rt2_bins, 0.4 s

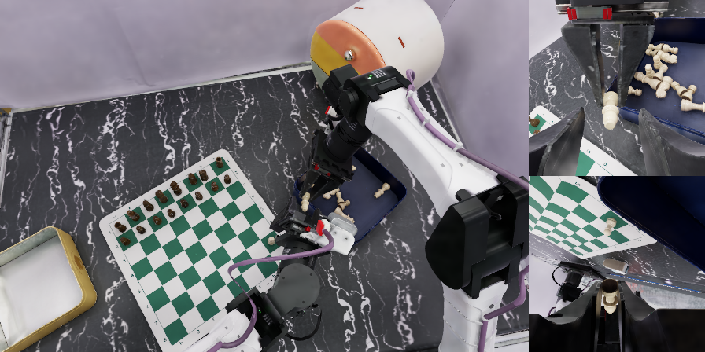R 368 -127 123, -16 45 -88, -46 -82 -34, 15. L 330 -112 136, 88 -48 -9, -47 -81 -34, 51. Camera 144 2 754, 39 -7 -92, -18 -98 0

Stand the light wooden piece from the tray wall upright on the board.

0 128 128 128 128 128 128 255 128 128 128 128 129 128 167
